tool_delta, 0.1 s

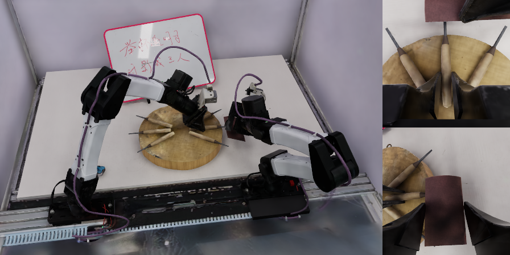R 158 955 1012, -21 50 84, 94 33 4, 66. L 42 977 1030, 77 64 5, 7 -1 -100, 15. Camera 1041, 0 69 72, 100 0 0

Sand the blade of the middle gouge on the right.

R502492502502502500480 L473512506496492495485
